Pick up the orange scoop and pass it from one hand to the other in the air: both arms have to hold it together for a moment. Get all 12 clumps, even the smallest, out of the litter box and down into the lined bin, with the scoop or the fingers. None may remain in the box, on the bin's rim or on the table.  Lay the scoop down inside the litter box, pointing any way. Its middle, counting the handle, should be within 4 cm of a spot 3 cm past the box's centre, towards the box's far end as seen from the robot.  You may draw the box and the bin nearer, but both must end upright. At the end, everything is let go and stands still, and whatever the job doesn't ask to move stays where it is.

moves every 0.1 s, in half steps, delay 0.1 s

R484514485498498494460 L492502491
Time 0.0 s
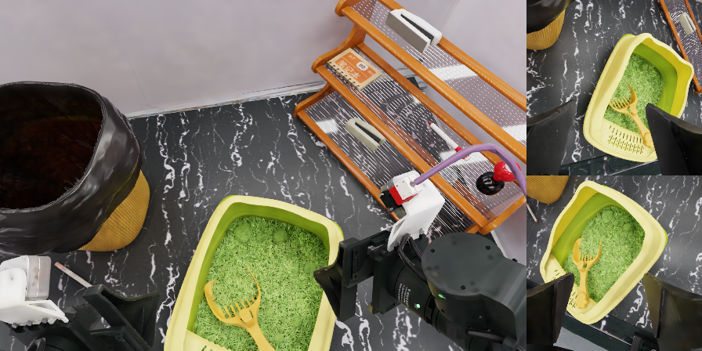C564 R528618275448558563585528544086 L454617266514551585593463507086

R468528470497494487460 L483504483
R438554442492490475463 L469506471
R422574427491490465490 L460506461
R413586417490494458494 L460508458
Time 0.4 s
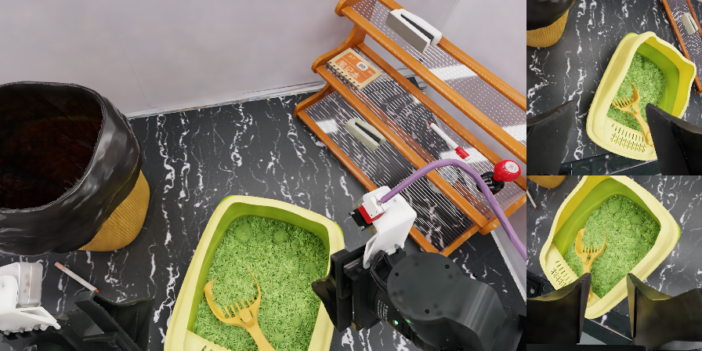C564 R519624267448566555583522552039 L450618263513551585592462509086

R412586415493498456500 L466510458
R415578428495502461500 L475512466497506503500
R417574442499504469500 L482514473497506503500
R441578475501506480500 L494510484497508503500
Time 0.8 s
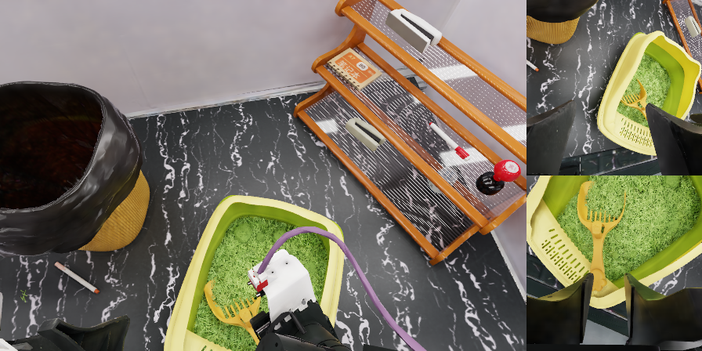C564 R506639253461580546581506559039 L445618258512549586592462510086

R457582500505508490500 L499508490498506501500
R472566519506508500500 L505506496498506501500
R479560524508508506500 L503504497
R483534523508506506500
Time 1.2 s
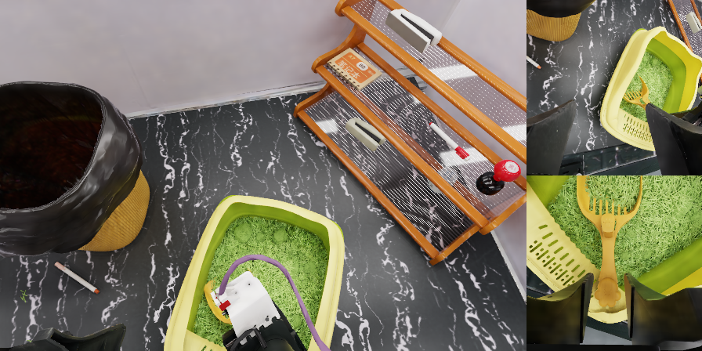C564 R500654250469584544581499559039 L444619257513550586592462509086

R485514519507506508500
R487498519508506506500
R492496518507506505500
R498498515507506502500
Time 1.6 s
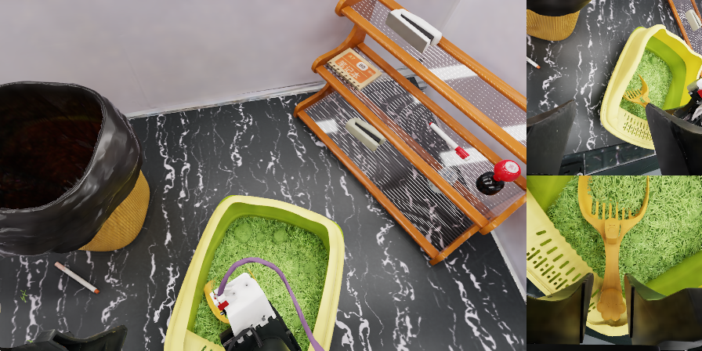C564 R498656250467583545581501559039 L444619256514550585592462507086

R500498516506506500500
R502500514504504499500
R502500509
R501500504
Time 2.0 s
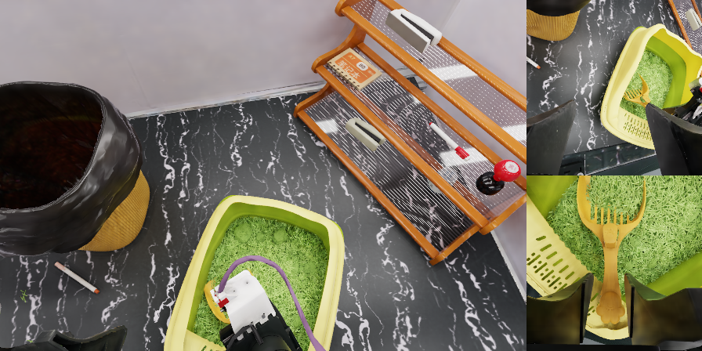C564 R498656252468582547582500557039 L444619256514550585592463507086

hold
hold
hold
R496516501500502503500
R492534507498504504500
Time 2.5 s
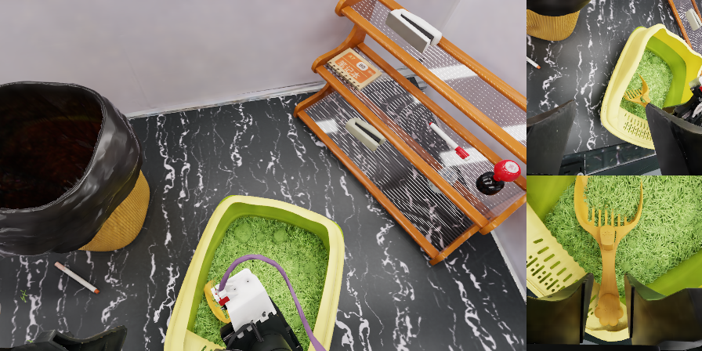C564 R498656252468582548582500557039 L444619256514550585592463507086

R491552511497504505500
R491560514497504505500
R486552512497504508500
R481540509497500508500
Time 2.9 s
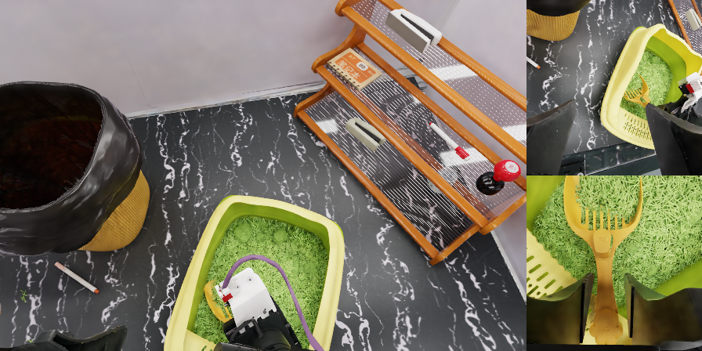C564 R499665254469582548584499554039 L444619256514550585592463507086

R481522503497500508500
R486510499498498507500
R490504495497498505500
R495502494
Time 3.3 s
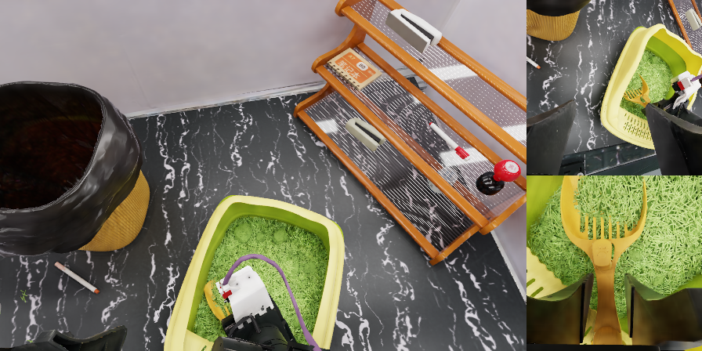C564 R497668255468581549584501554039 L444619256514550585592463507086

R498502494
R499504493
R499504493
R500502494
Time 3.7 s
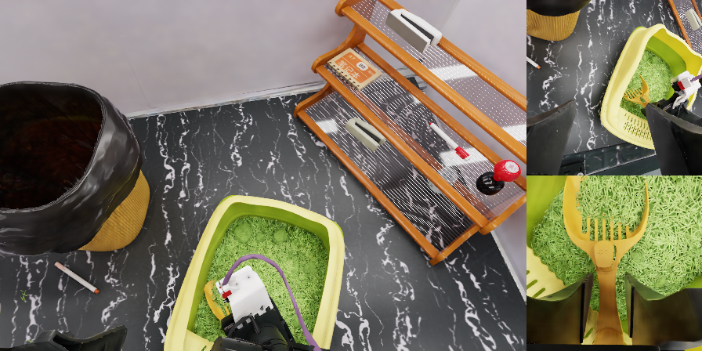C564 R496668255467581549584502554039 L444619256514550585592463507086

R499500496
hold
R500498500500498500461
R500498500500500500461
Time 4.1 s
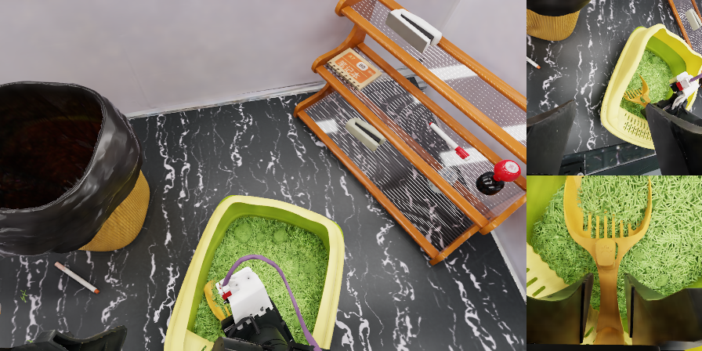C564 R496668255466582547584503554032 L444619256514550585592463507086

R500498500500500500476
R501498502500500500477
R501498502500500500477
R500498500500500500477
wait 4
R505482509506512500490
R509466516511524501490
R514430528522540504490
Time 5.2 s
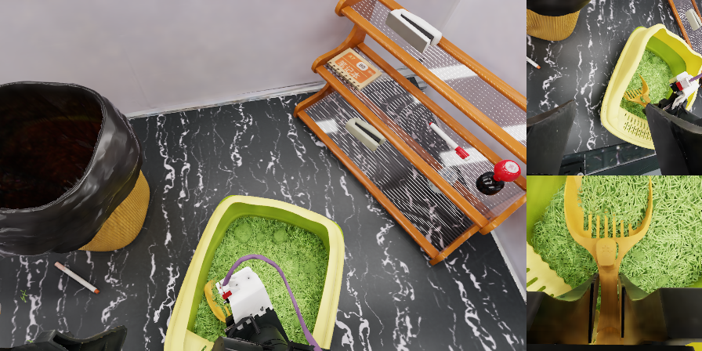C564 R496668255467582548585503553024 L444619256514550585592463507086

R515396538535554506490
R509362540546556513490
R512342535553552515490
R521358527549540510490
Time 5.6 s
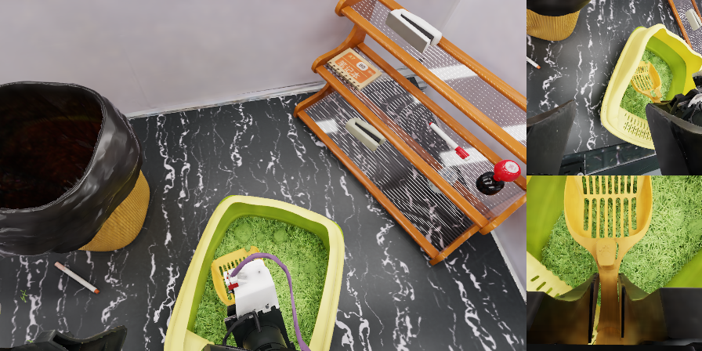C564 R496656258476574563594501535024 L444619256514550585592463507086

R528374523545530506490
R526394520537518502490
R520400517534508502490
R498380525532490506490
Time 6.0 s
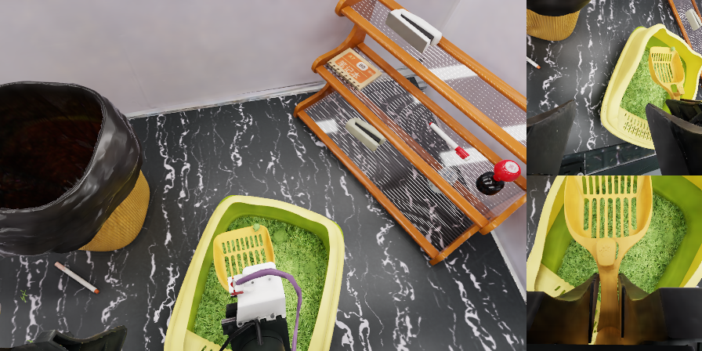C564 R497642260482562576597500523024 L444619256514550585592463507086

R482356534534476508490
R454332554533450511490
R429318571533434513490
R411322584529420515490
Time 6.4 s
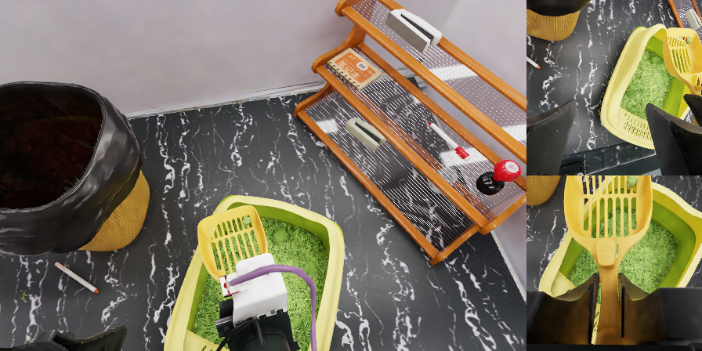C564 R494624266467552579592501538024 L444619256514550585592463507086

R392328580526410514490
R370350567523410517490
R355370556520414523490
R340414545514428528490
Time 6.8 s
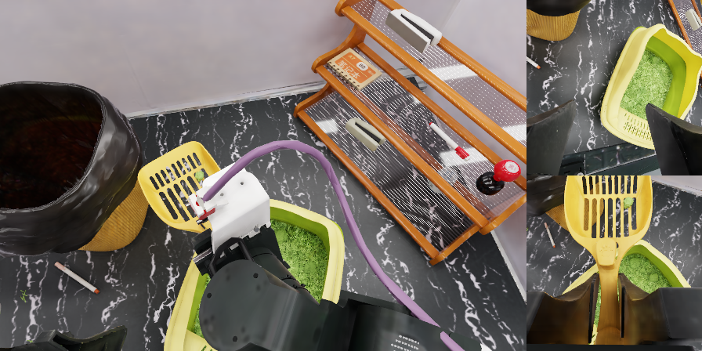C564 R482601282438541567575505566024 L444619256514550585592463507086

R339442538507440532490
R346458531502456538490
R352454529500468545490
R365448528498480549490
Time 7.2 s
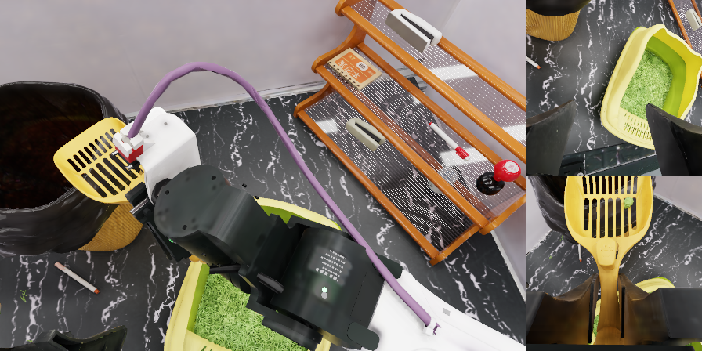C564 R461602290422536551559514580024 L444619256514550585592463507086

R372442530497486554490
R385440530495490552490
R395440529495494549490
R406442527496494546490
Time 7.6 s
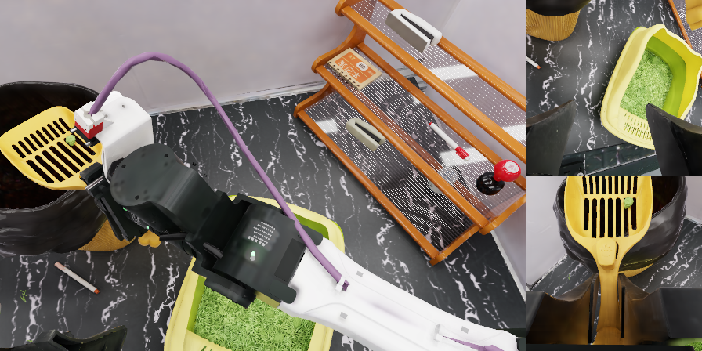C564 R446602295416527547553525581024 L444619256514550585592463507086

R415442524496496544490
R426446519497496540490
R435450517498496537490
R448454514499496533490
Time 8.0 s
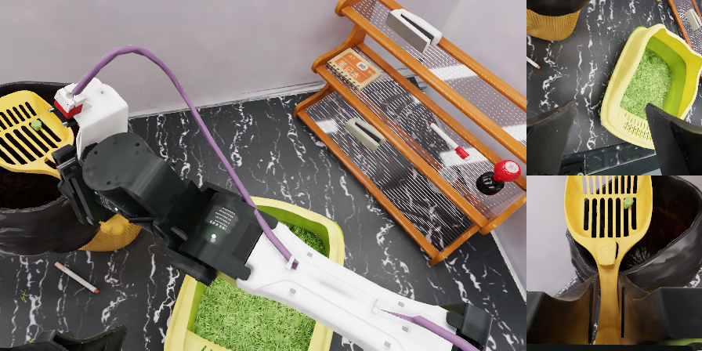C564 R434601299413517546549535580024 L444619256514550585592463507086

R454454511500496530490
R468456507500496524490
R479454503503496521490
R486458499505496517490
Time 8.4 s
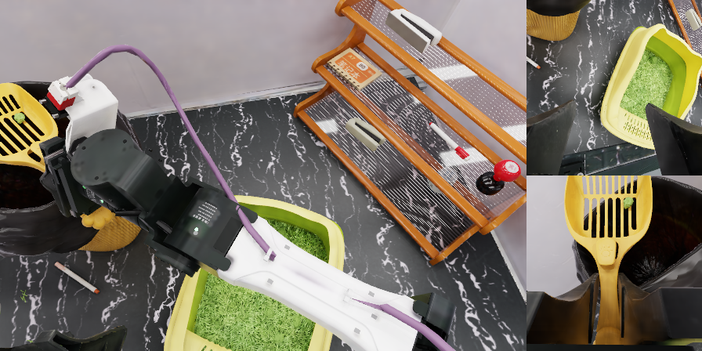C564 R429601301412512545546540579024 L444619256514550585592463507086

R489458499505496517490
R490460498505498514490
R490460498505498514490
R490466498505498512490
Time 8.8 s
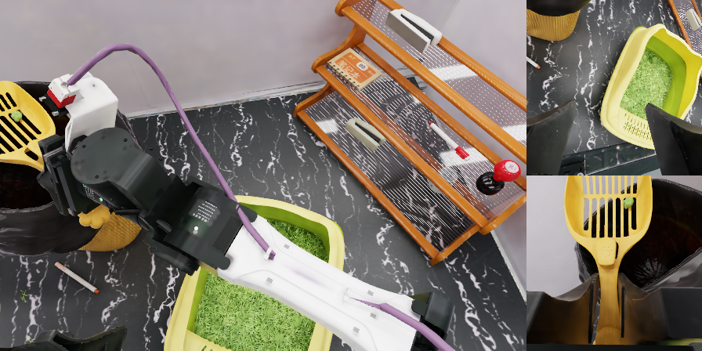C564 R428599301411510545545541579024 L444619256514550585592463507086

R492478499504498510490
R493494498
R496506498
R497512500
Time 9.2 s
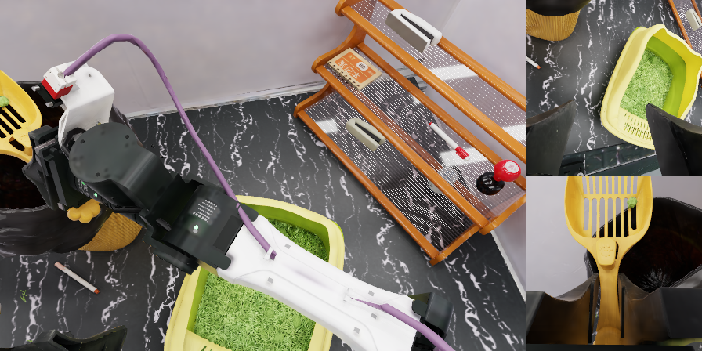C564 R427594301410503544541542581024 L444619256514550585592463507086

R499514498
R499514498
R500512500
R502510499
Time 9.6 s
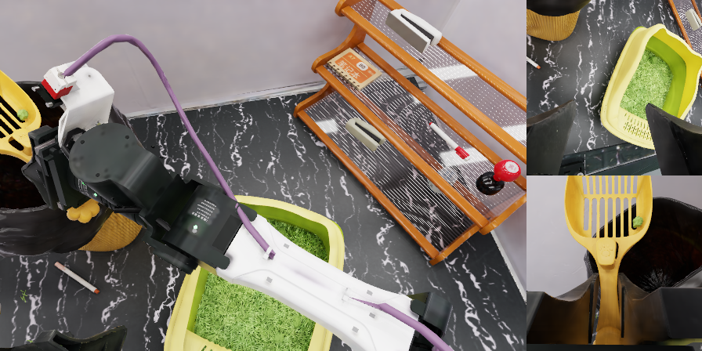C564 R427594301410503544541542581024 L444619256514550585592463507086

R502510499
R500510500
R502510499
R502508499
R502508499
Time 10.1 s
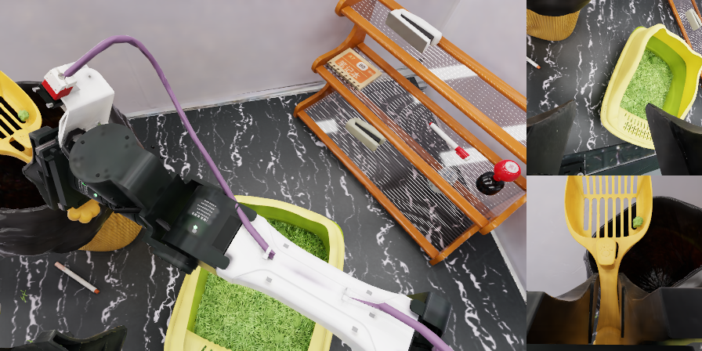C564 R427595301410504544542542581024 L444619256514550585592463507086

hold
R502494499
R502494499
R502492499
R502494499
R502492499488500505490
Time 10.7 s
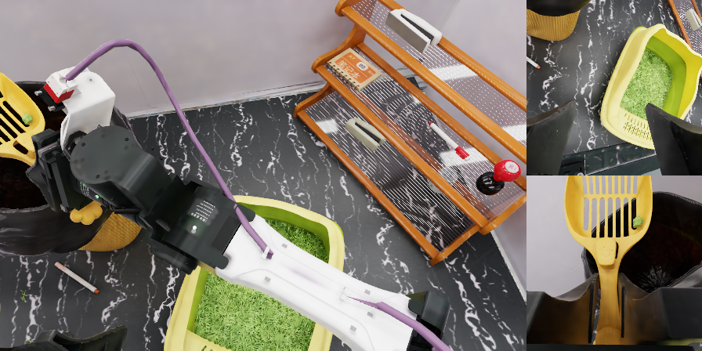C564 R427597301410505544542542580024 L444619256514550585592463507086

R502490499478498509490
R499488498458496519490
R497484500443496526490
R495486504428494534490
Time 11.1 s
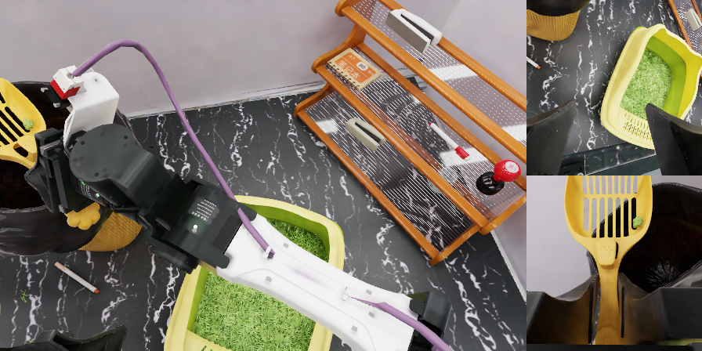C564 R427596300410507543539553575024 L444619256514550585592462507086

R494494505417494536490
R491496502411492538490
R489494499408492538490
R487488498408492541490
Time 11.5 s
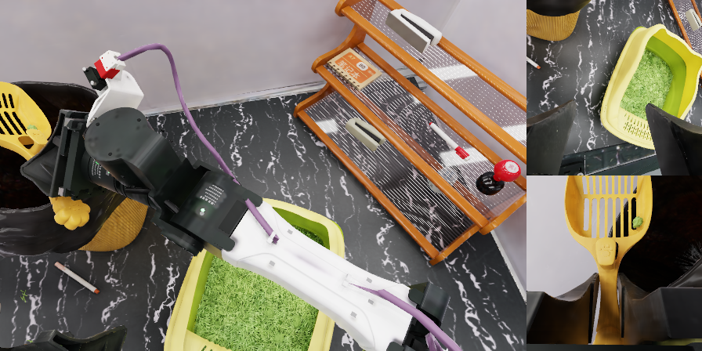C564 R426596300408508539527585546024 L444619256514550585592462507086

R486486499408492541490
R483484502408492544490
R483484505408492544490
R483488507414492541490
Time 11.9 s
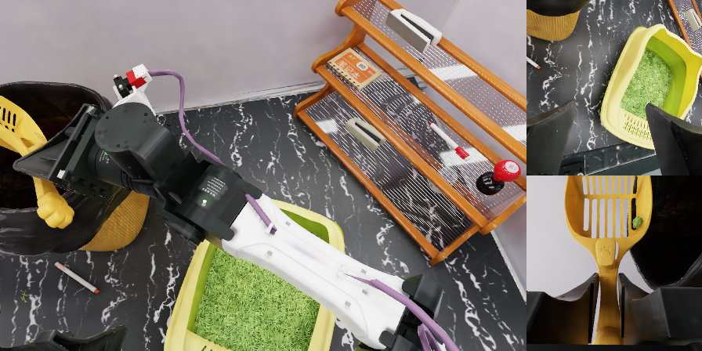C564 R425594299406508534512599511024 L444619256514550585592462507086

R484494509421492538490
R487498509436494530490
R489500509449496524490
R492500509469498516490
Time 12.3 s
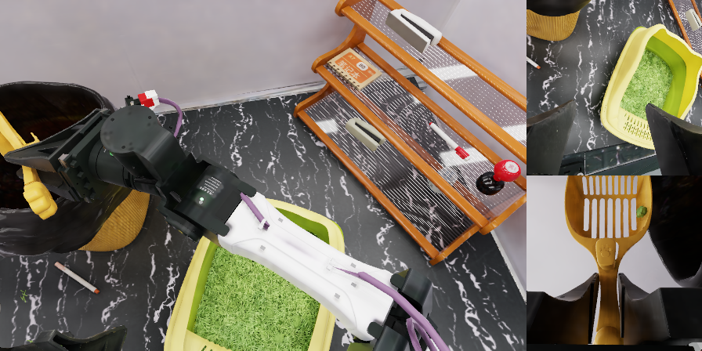C564 R423592299405505530497597474024 L444619256514550585592462507086

R495500510484500512490
R497504508492500507490
R497508508495500504490
R497510508
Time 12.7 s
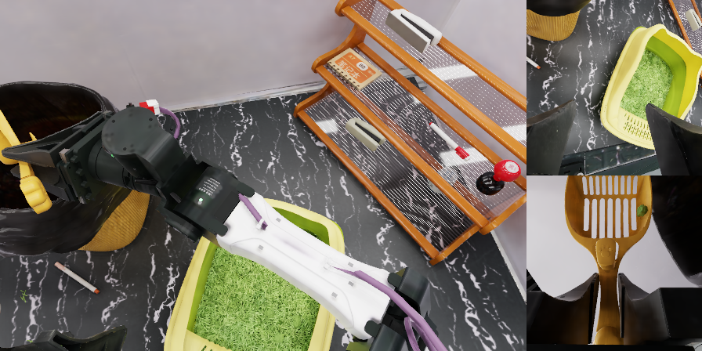C564 R423591299404503529492593465024 L444619256514550585592462507086

R497510508
R497510508
R497510508
R498508507
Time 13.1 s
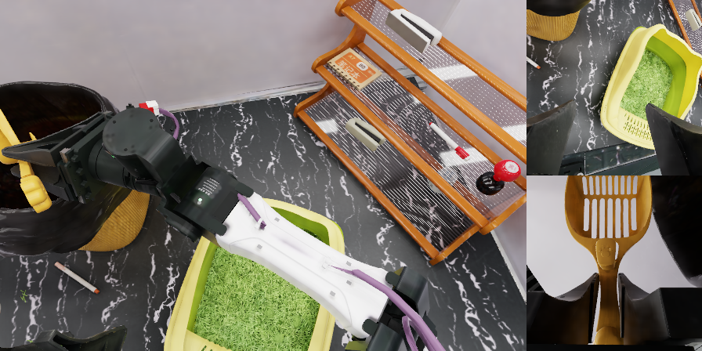C564 R422591299404502529491593464024 L444619256514550585592462507086

hold
R502496499
R502492496
R502492496
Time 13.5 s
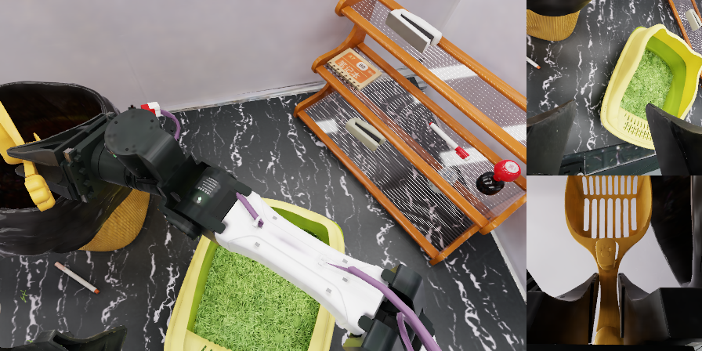C564 R422593300404503529492593464024 L444619256514550585592462507086

R502494496
R502494496
R502494496
R502494496
R502492496
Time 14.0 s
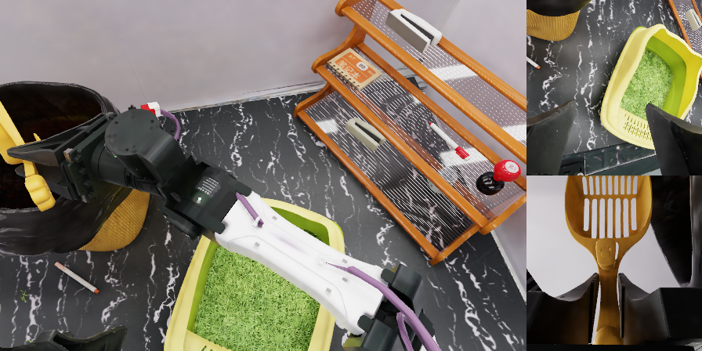C564 R422593300404503529492593464024 L444619256514550585592462507086

R502492496
R502490496
R503490497
R503490497
R502492499
R502492499
R502490499
R510488496513500497490
R516484494525502492490
R530478489548504482490
R542472484568504475490
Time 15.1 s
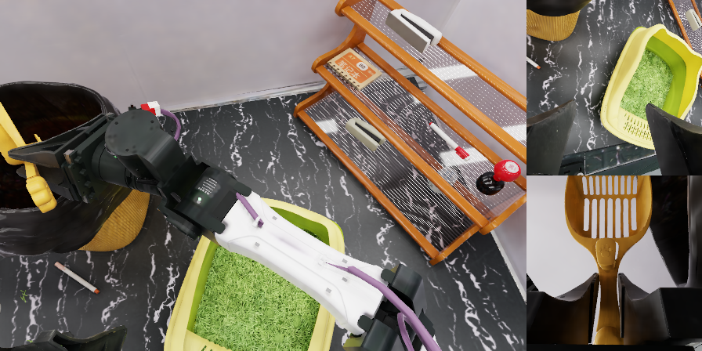C564 R422594300404504529495595469024 L444619256514550585592462507086

R555462481584506468490
R562456483594508465490
R569468485599508458490
R572484488599508452490
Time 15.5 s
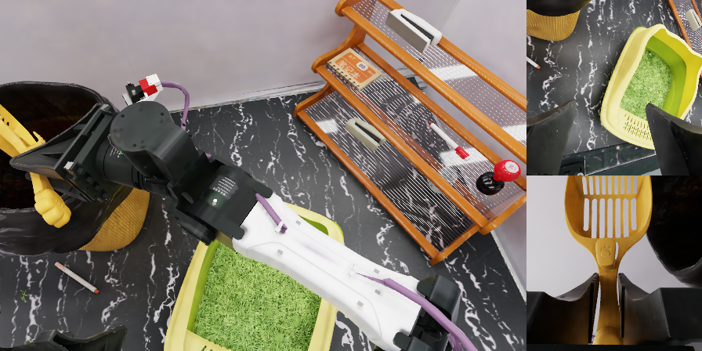C564 R430588296405504531506600508024 L444619256514550585592462507086

R582508484597506444490
R590524482593506436490
R602538477590502429490
R611540474587502426490
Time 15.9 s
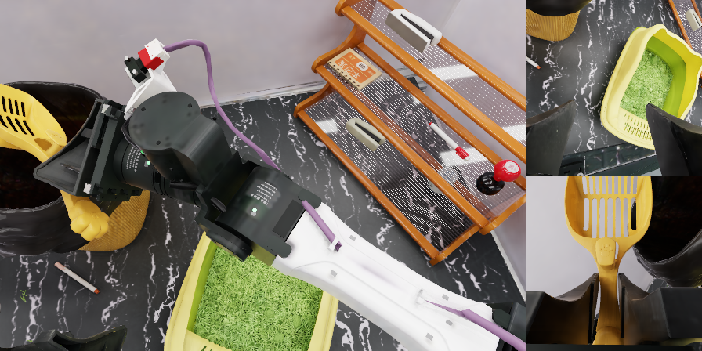C564 R441586293406510534525587543024 L444619256514550585592462507086

R620544469583500422490
R626552464582500417490
R640560459575504415490 L524504506498506504500
R656568456569510412490 L547510512496512511500
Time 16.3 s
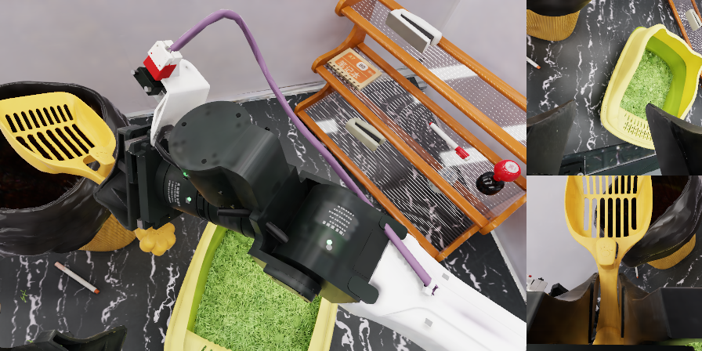C564 R461587287412525541548548573024 L444619256514550585592463507086

R672574463555522420490 L589520520493522519500
R682568470543530428490 L614528530493524525500
R687568479524542442490 L628538539494524529500
R687568485509552452490 L633536545498524531500
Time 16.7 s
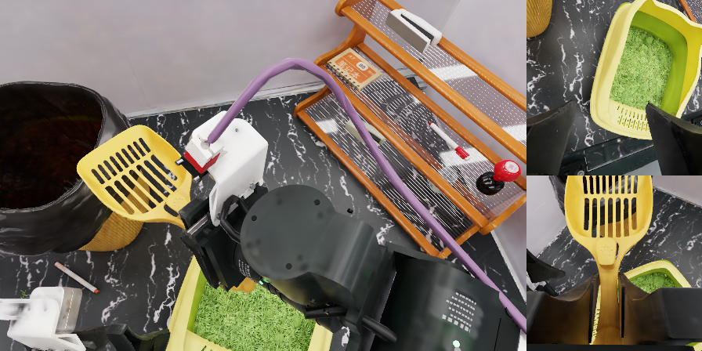C564 R483593279424538553562517576024 L460625258523558578596472492086

R685572486495558461490 L632542547501524531484
R684576485487564467490 L633548545504528531484
R687578482481568472490 L619546542505528527488
R688578478478570474490 L611544538507528526500
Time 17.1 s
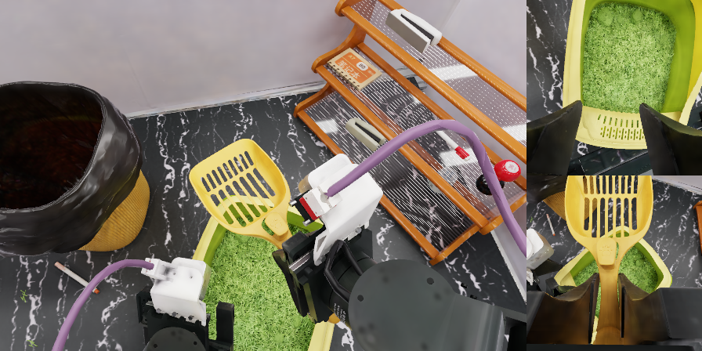C564 R513598274447547571582508556024 L484640263524569568596491475071

R691580475476570476490 L587528532507524520500
R693578474476570476490 L568514526508520515500
R686574478478566474490 L539496517509512508500
R674570480479564473490 L521484511510506505500
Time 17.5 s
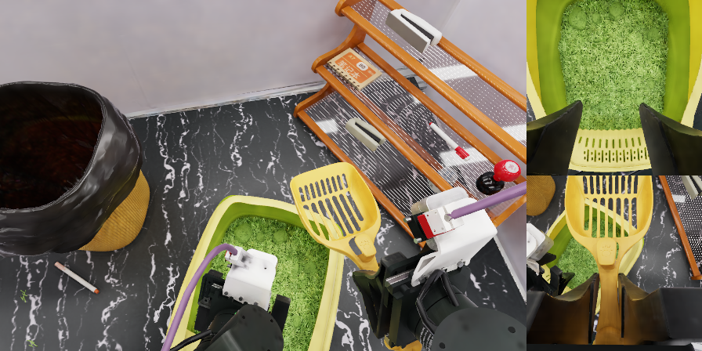C564 R538605268469556577595510530024 L495647267525572565594499465071

R643560484482552473490 L511482506508504503500
R613552486485542474490 L507482505505502503500
R574540493487528477490 L505484503505502503500
R547530499491518478490 L505486503505502503500
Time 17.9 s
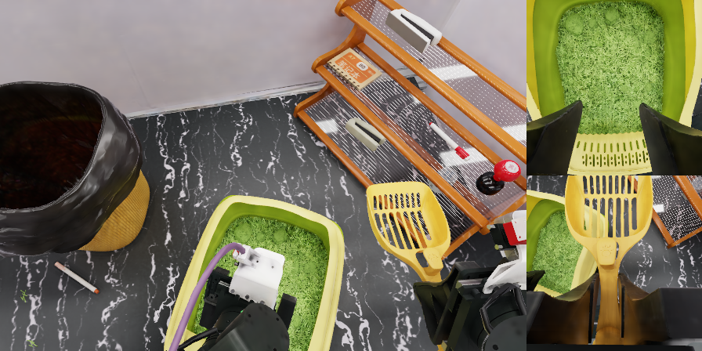C564 R554609265486561578599510510024 L496646267526571566593499464071

R530522500493512480490 L503492500
R521522503496508480490
R520520504496508480490
R520518504496508480490
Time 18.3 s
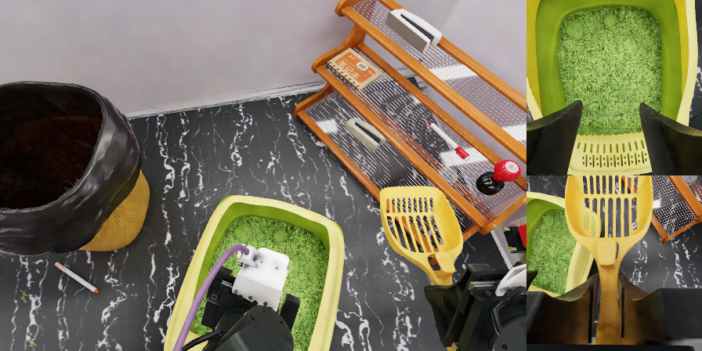C564 R556610265489562578599508508024 L497645267526569567593501463071

R517516504495508483490
R511510504497504487490
R508504501499502493490
R506498500
